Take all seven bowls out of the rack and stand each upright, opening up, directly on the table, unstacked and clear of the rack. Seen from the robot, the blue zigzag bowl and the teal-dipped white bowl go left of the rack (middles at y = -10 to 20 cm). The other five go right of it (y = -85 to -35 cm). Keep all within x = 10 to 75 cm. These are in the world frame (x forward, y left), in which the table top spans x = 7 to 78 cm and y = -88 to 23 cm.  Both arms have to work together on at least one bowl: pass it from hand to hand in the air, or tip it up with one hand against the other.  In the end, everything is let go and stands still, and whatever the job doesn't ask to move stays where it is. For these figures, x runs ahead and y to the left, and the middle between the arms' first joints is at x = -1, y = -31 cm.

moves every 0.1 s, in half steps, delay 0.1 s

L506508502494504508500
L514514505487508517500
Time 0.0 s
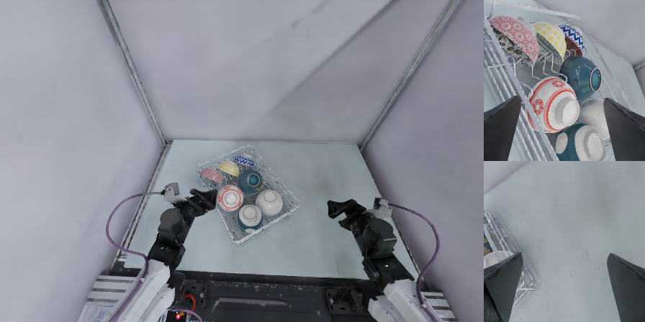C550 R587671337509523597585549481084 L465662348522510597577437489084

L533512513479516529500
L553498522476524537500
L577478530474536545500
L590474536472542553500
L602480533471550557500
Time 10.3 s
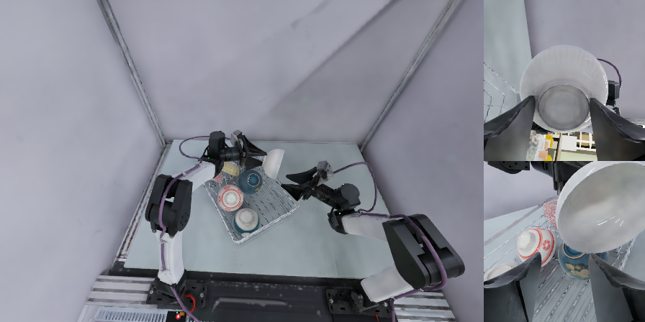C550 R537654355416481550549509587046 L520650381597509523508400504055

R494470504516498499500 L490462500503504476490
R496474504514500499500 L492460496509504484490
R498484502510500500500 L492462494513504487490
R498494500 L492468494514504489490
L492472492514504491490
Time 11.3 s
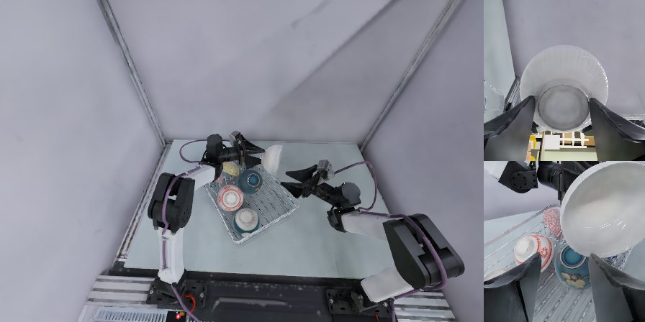C550 R536650355415477547548501588046 L518646381598500521499400505055

L500490498
L500492500
L500494502
L500496502
L500496502
L500496502
L500496502
L500496502
L500496502
L500496502
L500496502
L500496502
L500496502
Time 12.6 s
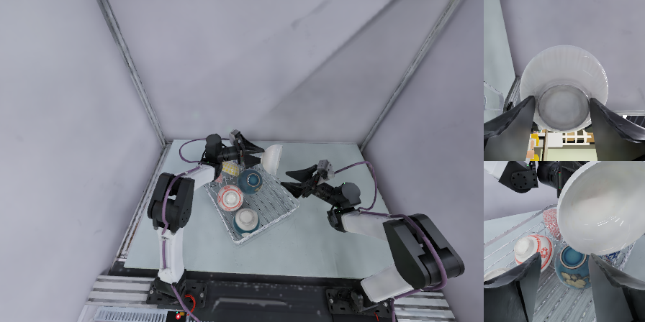C550 R536650355415477547548501588046 L518646381598499520498400504055

L500494502
L500494502
L500494502
R492498506498502502500 L500494500
R483496513 L500494500
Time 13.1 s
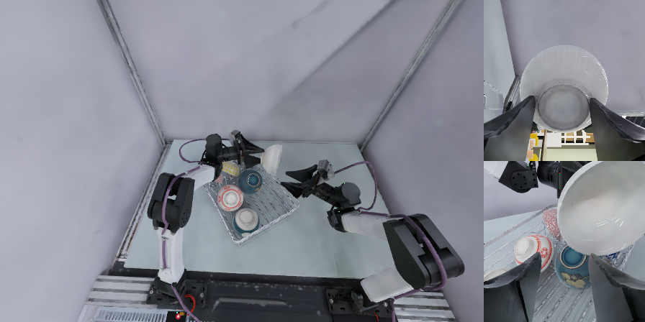C550 R536650355415477547548501588046 L518646381598499520498400504055

R461488520496500504489 L500496500
R445488525496498504489
R437488527496498504492
R437490525496498502500
R453496522
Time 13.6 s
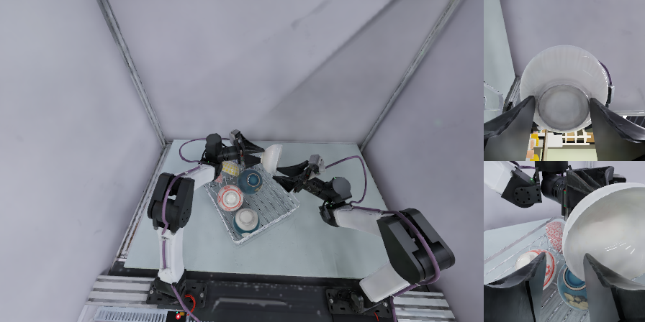C550 R524645359414473544545502589036 L518645381598499520498400504055

R469500517
R487506513498502498479
R496510510498502498479
R498512508500502498470
R500510506500502498483
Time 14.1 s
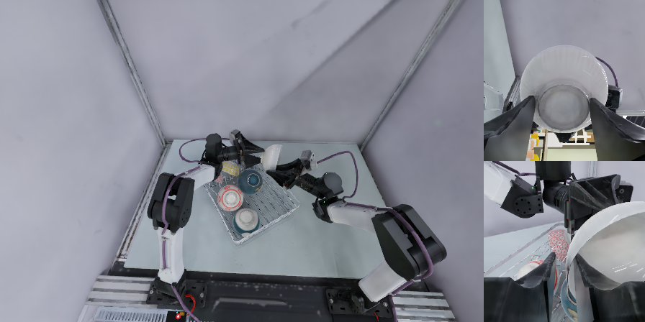C550 R521644361415473545546503589008 L518645381598499520498400503055

R500508504500502498491
R498508500500498498495
R498508500500498498495 L500498498500500498524
R498508500500498498495 L500498498500500498524
R498506498 L502498498500500500522
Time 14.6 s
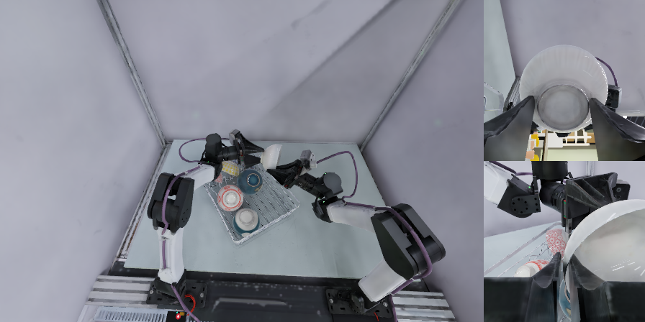C550 R521646361415475546546504589006 L518645381598498521498400503076

R498492492 L502504496
R510496492502498498495 L494510504502496504500
R518502489498498498495 L487518513504492508500
R541514488490504494495 L489528525515482517500
R559524485480508491495 L492538536523472529500
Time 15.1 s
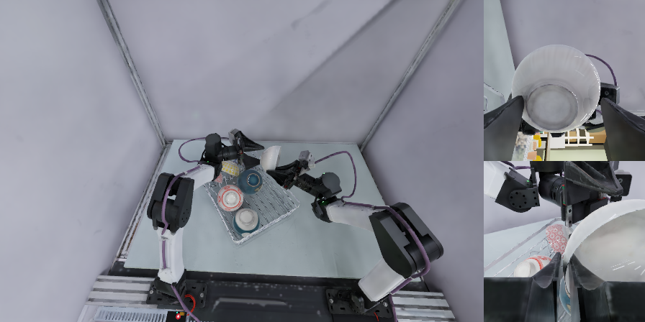C550 R522647361414477545546505589006 L518646381598499522499400500078

R587532486469516487495 L506548542536464546500
R604530487463522486495 L522554543547460562500
R608516487465528486495 L537572526556464580500
R604514487465530484495 L554592505556470595500
R600520487463530482495 L543608482555480610500
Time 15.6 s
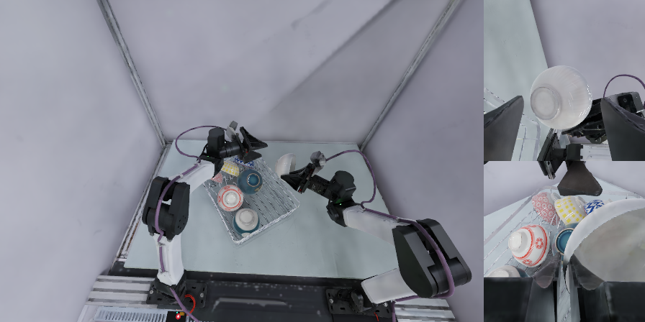C550 R539654360420497560558521579006 L522647387588515545530409472079

R598530491459530480495 L521612475554484620500
R602536495455534478495 L484606467550492626500
R604528499457534478495 L460598462548498630500
R608514499459536478495 L440584451544508634505
R610506499461536476495 L427572443542516636505
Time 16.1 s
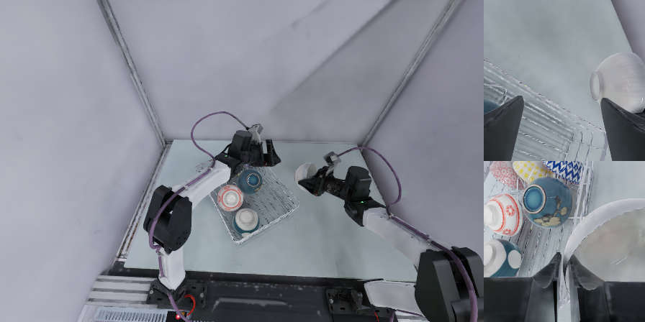C550 R558663359435528571576535555006 L527657380565546560576458450079

R618508497457538474495 L421550440538524634500
R622514494453538472495 L419532440538528630500
R632522492445542471495 L425530445532528619500
R638536490436544469495 L432536451527526607500
R646546487430546469495 L442552465516522585500
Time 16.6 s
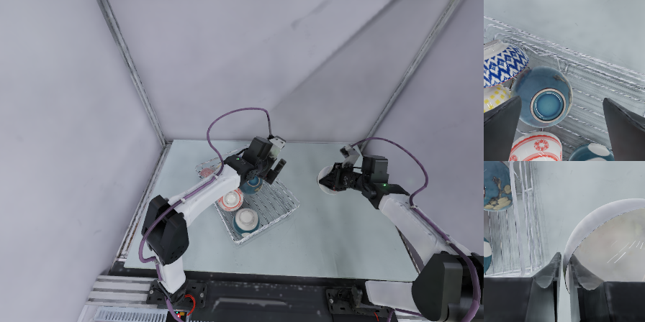C550 R580665361461559571591534523006 L519657370539563568573525436083

R651546481426548467495 L453566476509516570500
R651542483428548467495 L459580484500510552500
R651536485428550467495 L465590484494506540500
R638540490436548469495 L477576485491504530500
R628544492441546471495 L485562487493504522500
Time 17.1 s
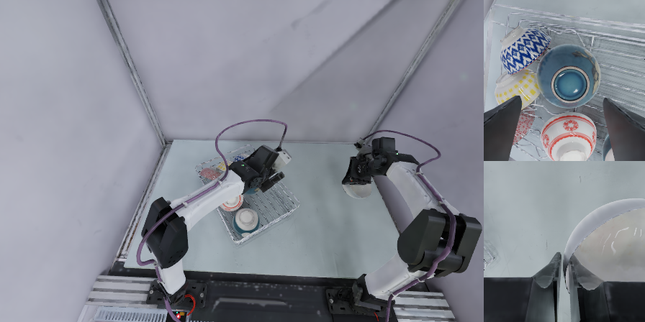C550 R609674366495590543597515481006 L514662369527566570560545434083

R600562491449544476495 L492550490493502516500
R576574492455540478495 L493550488493502516500
R547588486463532484495 L493550488493502516500
R527594483469528487495 L493550488493502516500
R517578479478520491495 L495548488493502514500
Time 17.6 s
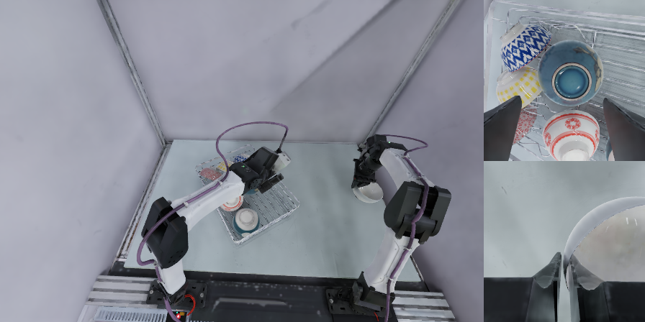C550 R620690367508598520594500465006 L513663369526567570559547434083

R511564479486516493495 L498540492492502510500
R507546480492512494495 L498530496494500508500
R505534482494510494495 L498518498496500504500
R505522484494508494495 L498508498
R505520484494508496495 L498502496
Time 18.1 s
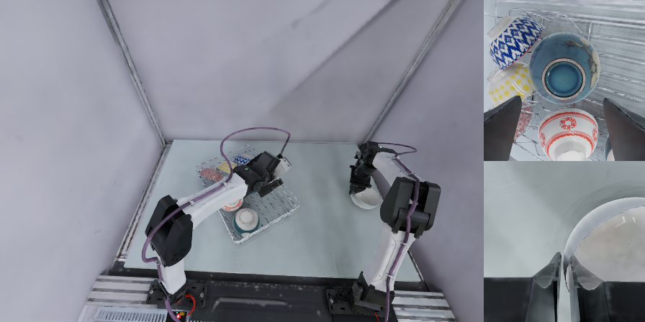C550 R620697367511598515592495462006 L513668368523570568556548432083

R505520484494508498495
R505520484494508498495
R505520484494508498495
R505520484494508498495
R503518484494506498495
R501518484494506500495
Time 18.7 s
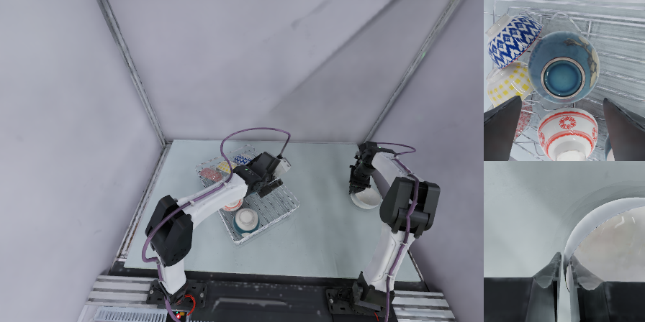C550 R620697367512598515592495461006 L513669368523570568556548432083

R501518484494506500495
R501518484494504500495
R502512490496502500527 L502502506500500498495
R500504496498500500527 L503506512502500498495
R500502492496500502523 L501520520500500500494
R500498490 L499534530
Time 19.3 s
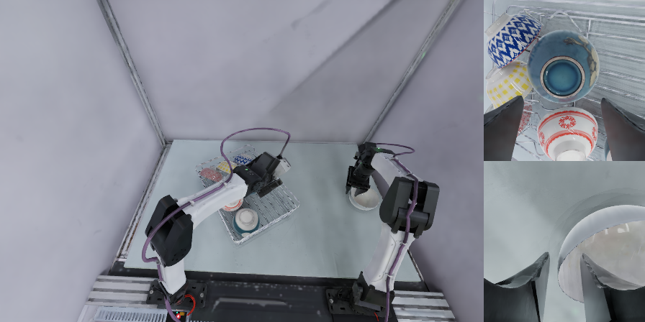C550 R620698366513598515592494461031 L512669367522570567556548432078

R497486484494502502500 L498546538
R493472478492500502500 L496554542498498500500
R489444480496500504500 L492548540
R487414489502498504500 L496536540
R478384505518492505505 L497524532
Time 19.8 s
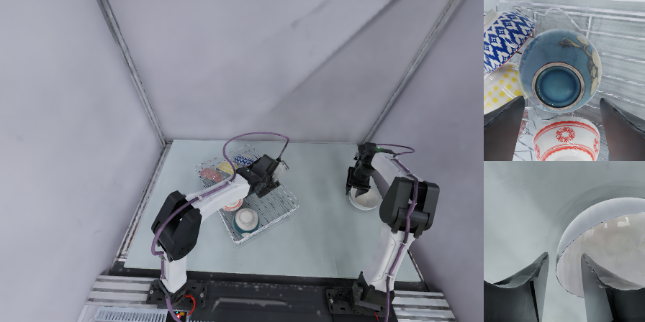C550 R620696365512599512592494461031 L511678371519572566555548432077

R467362516530488507505 L501520528
R443362515545478512505 L501518524
R423368516555468515500 L501516522
R396392509565458519500 L499514520500500496493
R380414504569452523500 L499510518500500496493
